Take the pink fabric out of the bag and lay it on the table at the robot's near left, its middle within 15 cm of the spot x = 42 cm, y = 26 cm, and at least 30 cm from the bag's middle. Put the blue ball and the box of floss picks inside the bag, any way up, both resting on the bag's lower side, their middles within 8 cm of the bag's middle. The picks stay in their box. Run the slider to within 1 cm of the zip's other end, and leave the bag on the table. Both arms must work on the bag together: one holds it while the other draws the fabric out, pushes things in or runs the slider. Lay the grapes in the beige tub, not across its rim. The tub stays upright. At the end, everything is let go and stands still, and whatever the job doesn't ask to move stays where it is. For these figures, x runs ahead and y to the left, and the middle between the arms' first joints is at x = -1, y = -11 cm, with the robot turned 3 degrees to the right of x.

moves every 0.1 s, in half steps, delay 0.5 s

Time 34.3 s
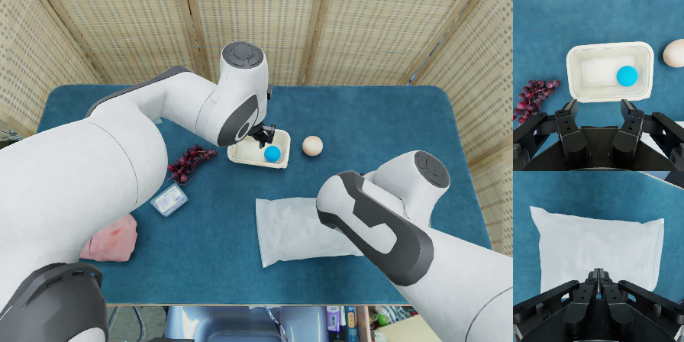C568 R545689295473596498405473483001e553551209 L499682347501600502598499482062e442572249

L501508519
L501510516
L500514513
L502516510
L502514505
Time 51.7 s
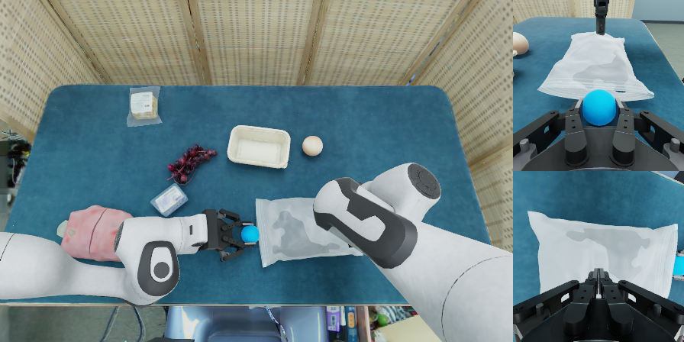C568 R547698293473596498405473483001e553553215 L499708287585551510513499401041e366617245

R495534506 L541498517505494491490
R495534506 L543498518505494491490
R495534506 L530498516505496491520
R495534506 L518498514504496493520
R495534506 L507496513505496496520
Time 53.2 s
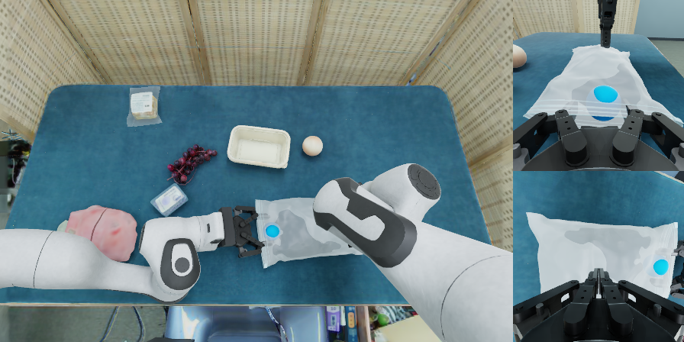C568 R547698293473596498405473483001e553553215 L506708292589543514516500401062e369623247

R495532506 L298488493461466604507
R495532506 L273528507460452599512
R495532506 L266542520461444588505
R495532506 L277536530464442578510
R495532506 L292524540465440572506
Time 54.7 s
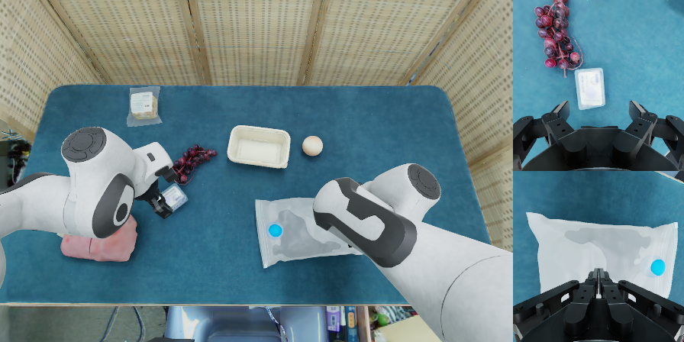C568 R547698293473596498405473483001e553553215 L435689309502600502562500422085e417553219

R495532506 L504502500501492503500
R495532506 L503500499501492503500
R495532506 L501502498501494503500
R495532506
R495532506 L495500497
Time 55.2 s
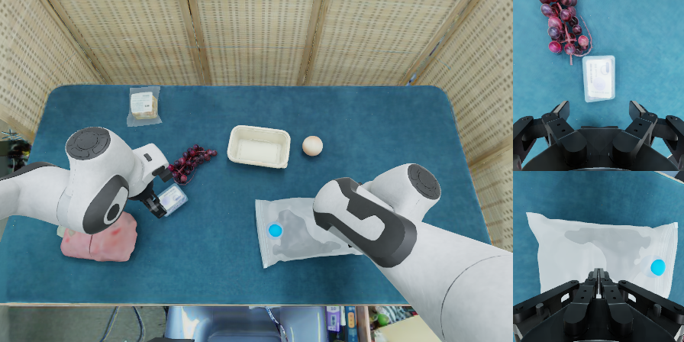C568 R547698293473596498405473483001e553553215 L431695309501600499564499423085e413555223

R495532506 L496500498
R495532506
R495532506
R495532506
R495532506 L498528499
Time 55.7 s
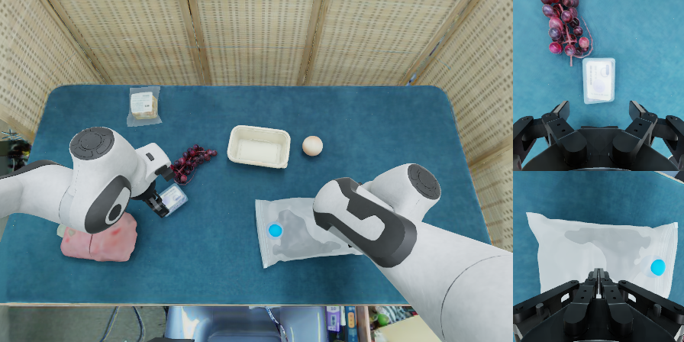C568 R547698293473596498405473483001e553553215 L432695309500600500566500425085e412556223

R495532506 L500550500
R495532506 L505560498
R495532506 L516566495497500494495
R495532506 L517562498496500491495
R495532506 L514554503497500492495
R495532506 L511542508499500493500
R495532506 L508534511
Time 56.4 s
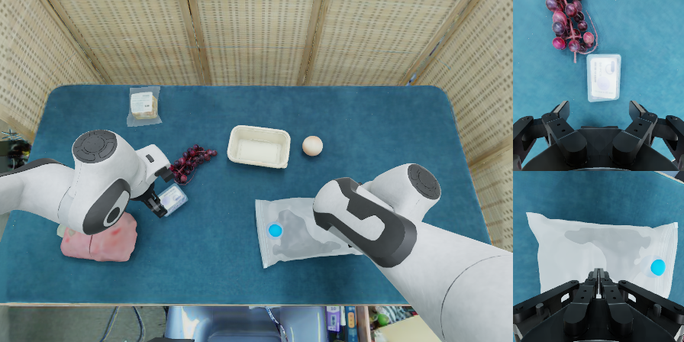C568 R547698293473596498405473483001e553553215 L430698309496600501566503425085e411557226

R495532506 L508528511
R495532506 L507524513
R495532506 L508524511
R495532506 L508524511
R495532506 L508526511
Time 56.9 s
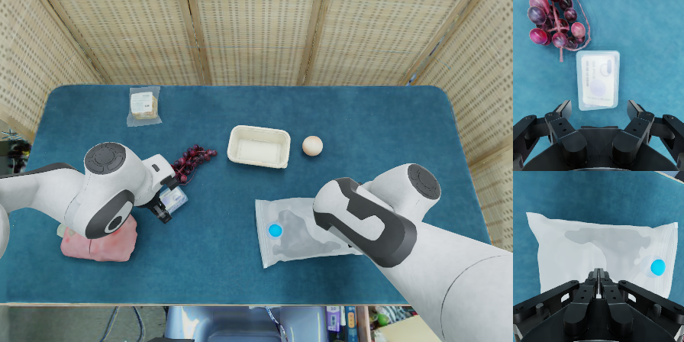C568 R547698293473596498405473483001e553553215 L431707307499600500566501425080e406561232

R495532506 L508520511
R495532506 L508516511
R495532506 L508510511
R495532506 L505508512
R495532506 L505506512
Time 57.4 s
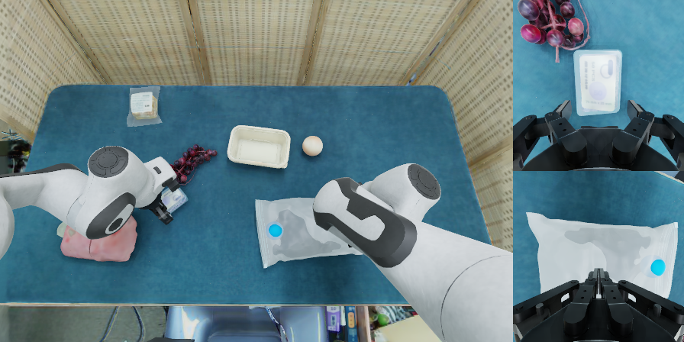C568 R547698293473596498405473483001e553553215 L431711307499600500566501425080e405563234

R495532506 L505506512
R495532506 L506506510
R495532506 L506506505
R495532506 L504504502
R495532506
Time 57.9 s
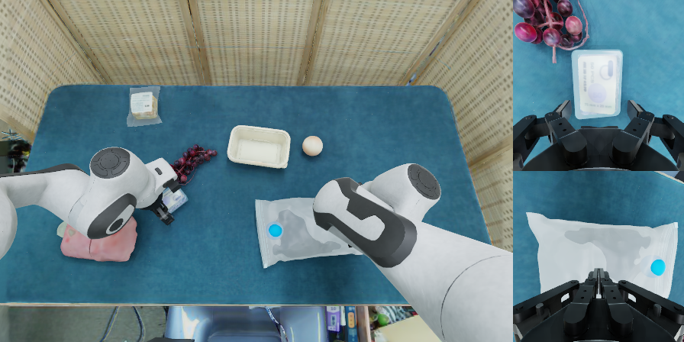C568 R547698293473596498405473483001e553553215 L431712307499600500566500425080e404564236

R495532506
R495532506
R495532506 L497496501
R495532506 L498496499
R495532506
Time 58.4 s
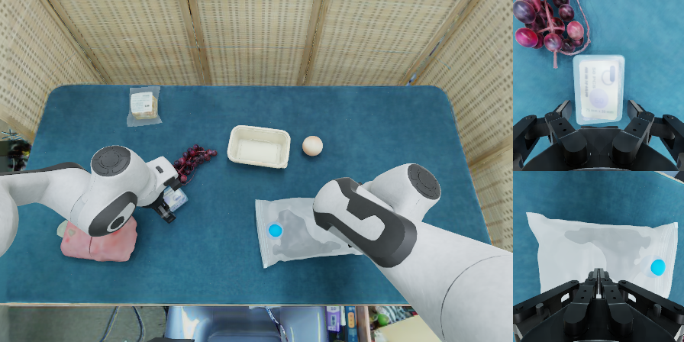C568 R547698293473596498405473483001e553553215 L432713309501600500566499425080e403565237

R495532506
R495532506
R495532506
R495532506
R495532506
R495532506
R495532506
R495532506
R495532506
R495532506
R495532506
R495532506
R495532506
R495532506 L502500496
R495532506 L502502496
R495532506
R495532506
R495532506
R495532506
R495532506
R495532506 L500500500500500500460
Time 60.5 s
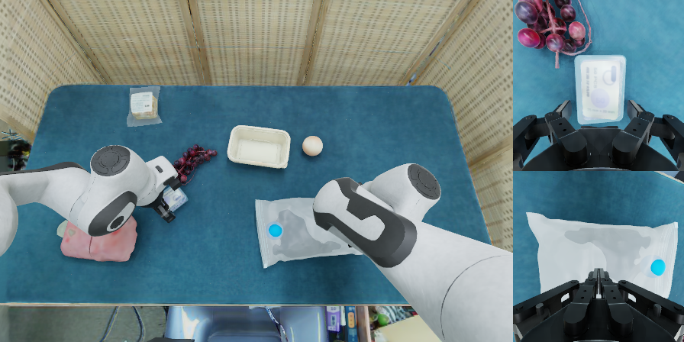C568 R547698293473596498405473483001e553553215 L432713309500600500566500425080e403565237

R495532506 L500500500500500500460
R495532506 L500500500500500500460
R495532506 L500500500500500500460
R495532506 L500500500500500500460
R495532506 L500500500500500500460
R495532506 L500500500500500500460
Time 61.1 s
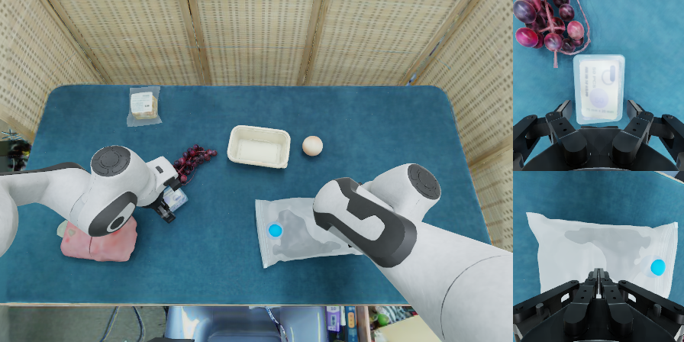C568 R547698293473596498405473483001e553553215 L432713309500600500566500425064e403565237

R495532506
R495532506
R495532506
R495532506
R495532506 L500464500
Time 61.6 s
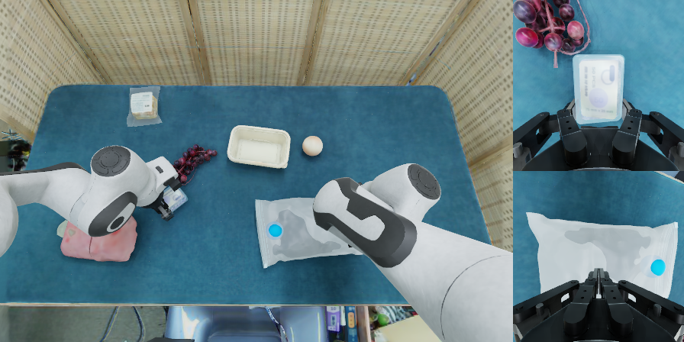C568 R547698293473596498405473483001e553553215 L432713308500600500566500425058e404564235

R495532506 L500430500
R495532506 L514390491499504502490
R495532506 L520364479498512504490
R495532506 L562394447499532506490
R495532506 L598438421500548509490
R495532506 L632482400499560511490
R495532506 L650504396499564506490e635474445
R495532506 L648510411499566502490e595486466
R495532506 L638514426502566501490
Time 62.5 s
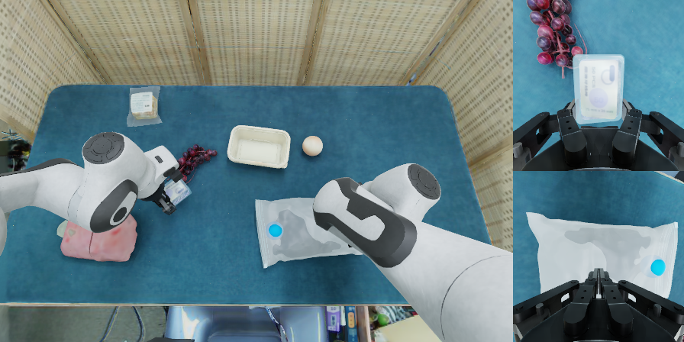C568 R547698293473596498405473483001e553553215 L439696309504600501563498422058e411558227

R495532506 L607530452502546501490
R495532506 L586548470502530496490
R495532506 L555568486497512492490
R495532506 L542588488491504486490
R495532506 L531574493490500485490
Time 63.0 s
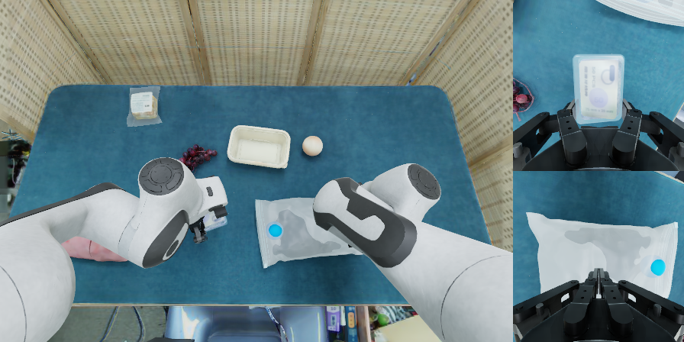C568 R547698293473596498405473483001e553553215 L467695290498600499527499404058e429552218

R495532506 L524552501489498487490
R495532506 L522526509492498489490
R495532506 L518510516497498494490
R495532506 L515502519
R495532506 L514502516
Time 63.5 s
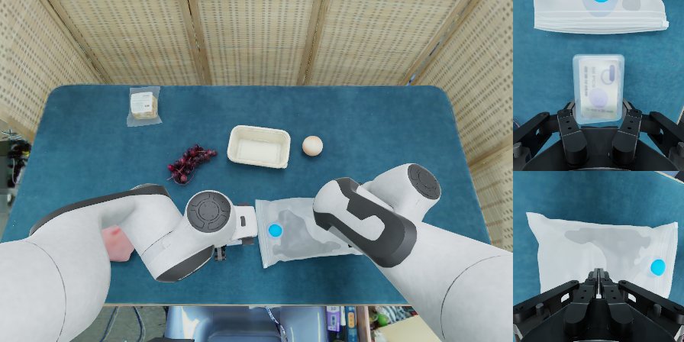C568 R547698293473596498405473483001e553553215 L476704284495600503513504401058e429554224

R495532506 L511504513
R495532506 L508508506
R495532506 L504508500
R495532506 L501506498
R495532506
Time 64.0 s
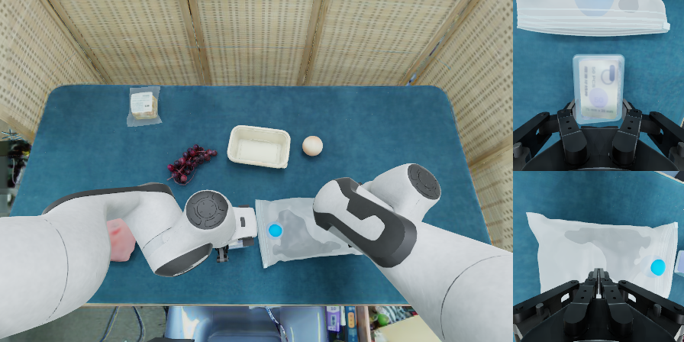C568 R547698293473596498405473483001e553553215 L478706285498600501514501401058e425558232

R495532506
R495532506 L497498501
R495532506 L497496501
R495532506 L497496501
R495532506 L497496501
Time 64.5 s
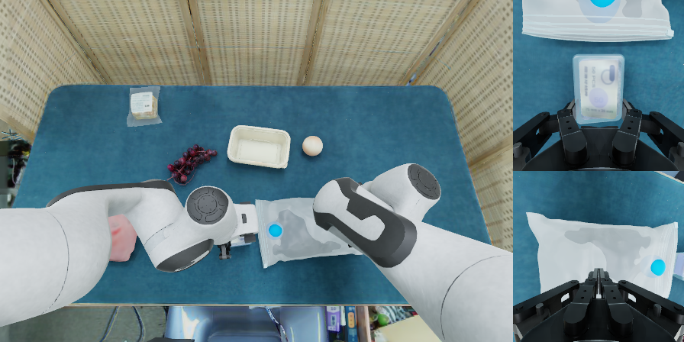C568 R547698293473596498405473483001e553553215 L480707286500600499515499401058e425559233

R495532506
R495532506
R495532506
R495532506
R495532506
R495532506
R495532506
R495532506
R495532506
R495532506
R495532506
R495532506
R495532506 L500502496
R495532506 L500502496
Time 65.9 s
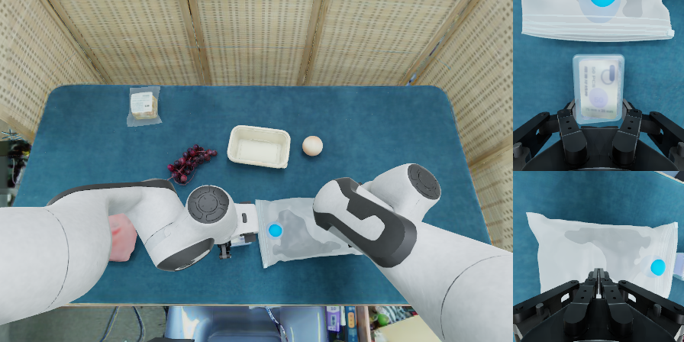C568 R547698293473596498405473483001e553553215 L479707286500600500514500401058e425559234

R495532506 L511514492
R495532506 L523524490499496497490
R495532506 L542526493
R495532506 L557526498
R495532506 L571522508
R495532506 L576520515
R495532506 L574520518
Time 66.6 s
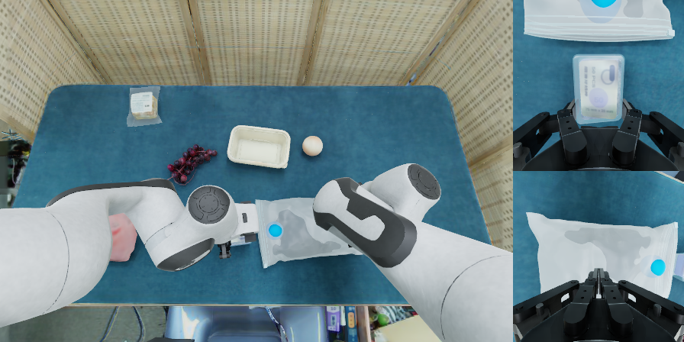C568 R547698293473596498405473483001e553553215 L480707286499600500515501401058e426559234

R495532506 L571522519
R495532506 L561528516
R492532503 L563530517496500495490
R488532501493500501499 L556528514497500494516
R488532501493500501499 L537528511496500495516
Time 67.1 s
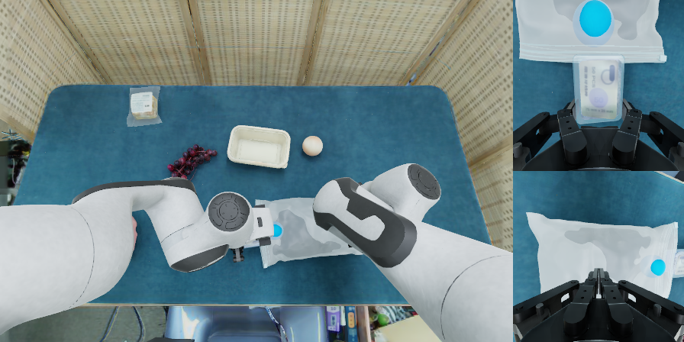C568 R547698293473596498405473483001e553553215 L490708285499600502516502401058e429560236

R488532501493500501499 L519526508496500495516
R488532501493500501499 L509524509495498497511
R488532501493500501499 L495506506498500483500
R488532501493500501499 L486490504501500469500
R488532501493500501499 L476476499504500454500
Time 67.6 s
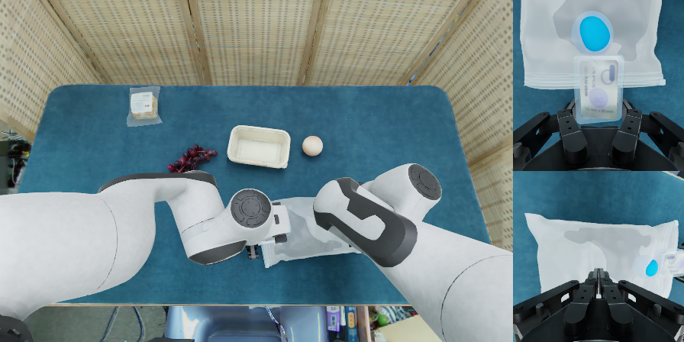C568 R548698294473596499405474483001e553553215 L497709286498600502515502401063e431563240

R488532501493500501499 L460468490504502446500
R488532501493500501499 L452472484505502439487
R488532501493500501499 L455478483507502436487e362526496
R488532501493500501499 L463486480508502432477e340558516
R488532501493500501499 L474492480507502427488
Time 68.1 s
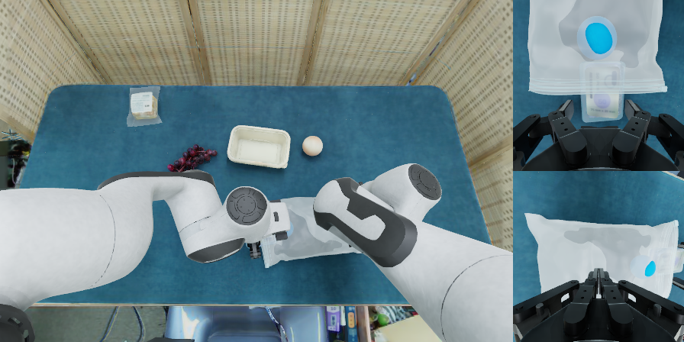C568 R548698294473596499405474483001e553553215 L498707288509600503516502401074e426564241

R488532501493500501499 L488496480506502424478
R488532501493500501499 L496494486508502421488e252686508
R488532501493500501499 L508504493509502423482
R488532501493500501499 L517512498510500426492
R488532501493500501499 L532522508509500435488
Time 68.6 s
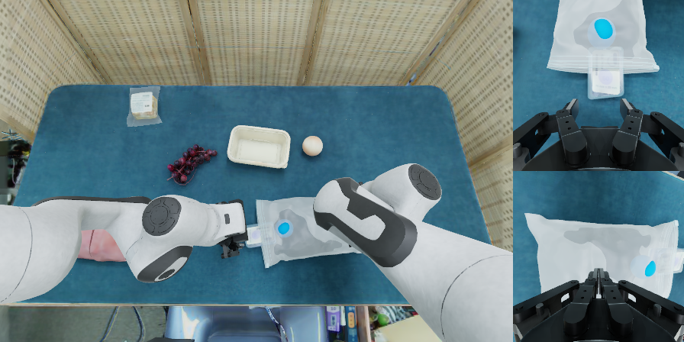C568 R548698294473596499405474483001e553553215 L487704287541591509516502401050e404568239

R488532501493500501499 L542526515509500444495
R488532501493500501499 L540518519508500459500e425660488
R488532501493500501499 L531508518507500474500e461602493
R488532501493500501499 L518500516507500486500
R488532501493500501499 L507496513505498496500
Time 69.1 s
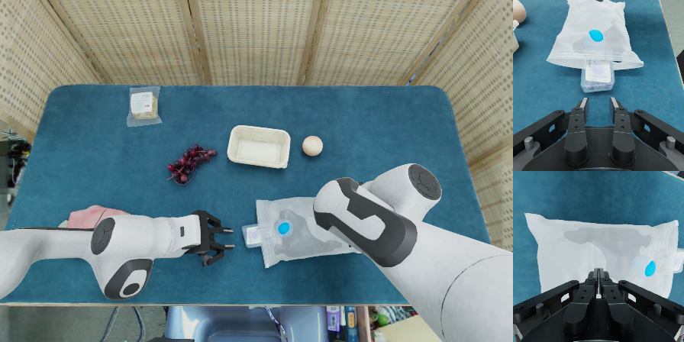C568 R548698294473596499405474483001e553553215 L483706284571570510515499401030e373592239

R488532501493500501499 L498498512
R488532501493500501499 L495498513e498502499
R488532501493500501499 L497498510e498504499
R488532501493500501499 L499498506
R488532501493500501499
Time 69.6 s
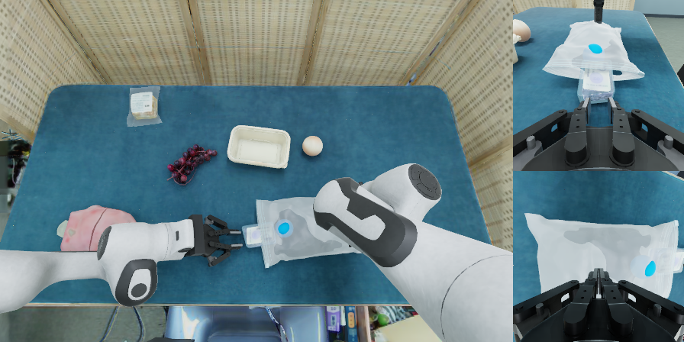C568 R548698294473596499405474483001e553553215 L488709284582557511515498401026e361614237

R488532501493500501499
R488532501493500501499
R488532501493500501499
R488532501493500501499
R488532501493500501499
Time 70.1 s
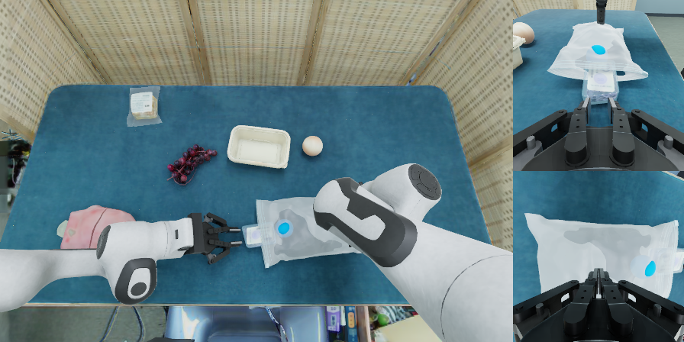C568 R548698294473596499405474483001e553553215 L488708286581557513515500401026e361614237

R488532501493500501499
R488532501493500501499
R488532501493500501499
R488532501493500501499
R488532501493500501499
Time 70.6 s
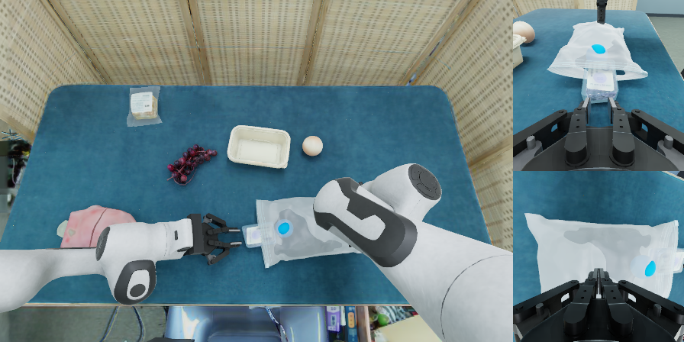C568 R548698294473596499405474483001e553553215 L487708286581557513516500401026e361614237

R488532501493500501499
R488532501493500501499 L514500503500500496500e503516508
R488532501493500501499 L529502506501500494500e512522524
R488532501493500501499 L544504507502500492500
R488532501493500501499 L552506509500502491500
R488532501493500501499 L558508510500502491500
R488532501493500501499 L558508510500502491500e537526554
R488532501493500501499 L555508511500500491500
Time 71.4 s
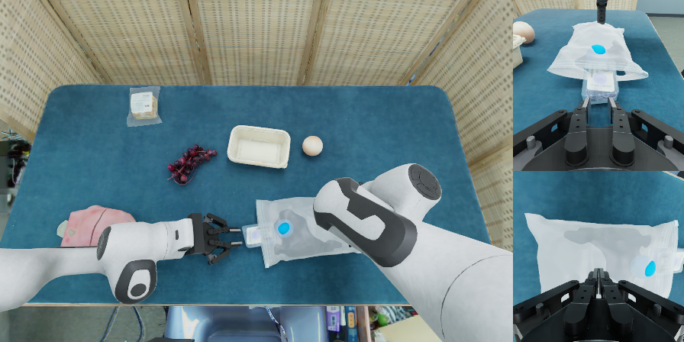C568 R548698294473596499405474483001e553553215 L489708286582556513516500401026e362615240

R488532501493500501499 L555510511500500491500
R488532501493500501499 L554510513500500491500
R488532501493500501499 L554510513502500492500e531540536
R488532501493500501499 L553510514500500491500
R488532501493500501499 L559508513501500489500
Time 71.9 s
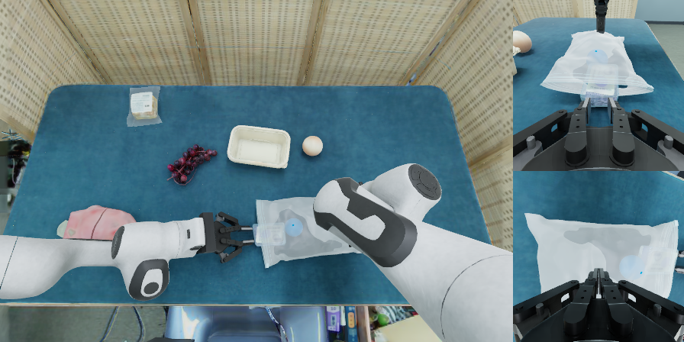C568 R548698294473596499405474483001e553553215 L498708287585551513515500401026e367618247

R488532501493500501499 L571502508501500485500e532560533
R488532501493500501499 L500500500500500500500
R488532501493500501499 L500500500
R488532501493500501499 L496500498
R488532501493500501499 L488500498
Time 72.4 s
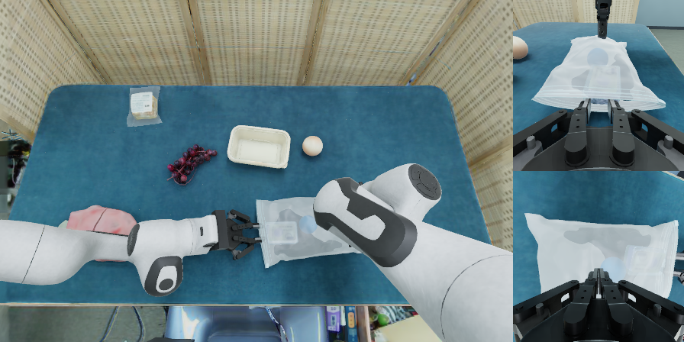C568 R548698294473596499405474483001e553553215 L505709289586549513515500401026e373621253

R488532501493500501499 L488500498
R488532501493500501499 L488500496498498508500
R488532501493500501499 L491502495497496514500
R488532501493500501499 L500502496496496516500
R488532501493500501499 L507504495495498518500
R488532501493500501499 L514502494496500516500
R488532501493500501499 L514500498498500512500
R488532501493500501499 L512502502497498510500
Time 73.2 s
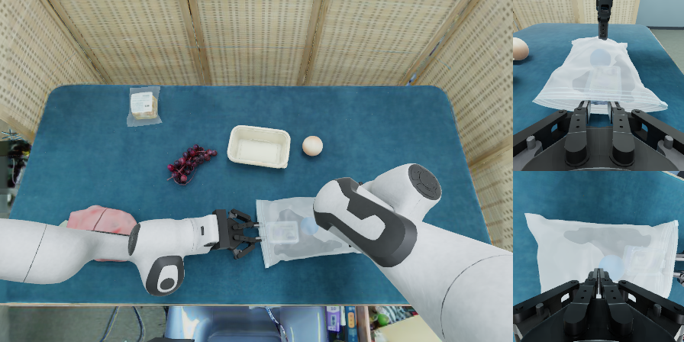C568 R548698294473596499405474483001e553553215 L505709290586549514516500401026e375619255

R488532501493500501499 L511504506498498508500
R488532501493500501499 L503506508498496508500
R488532501493500501499 L495506509499496506500
R488532501493500501499 L469502504499496511500e486472484
R488532501493500501499 L445500498498498512500e464462465
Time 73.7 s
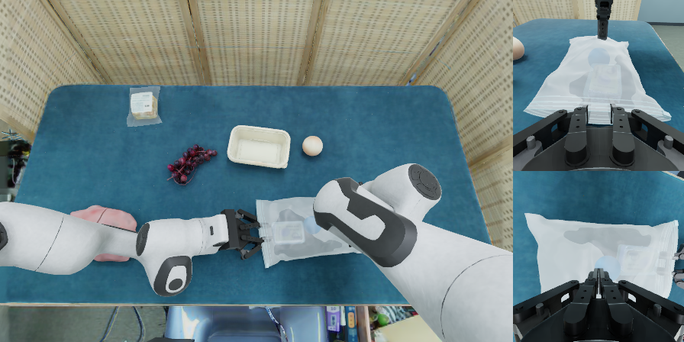C568 R548698294473596499405474483001e553553215 L510709289584552514516500401026e383614260

R488532501493500501499 L422492489499500515500
R488532501493500501499 L408484477499502515500
R488532501493500501499 L414474462498504530500
R488532501493500501499 L426466448496504543500
R488532501493500501499 L450456428491506565500
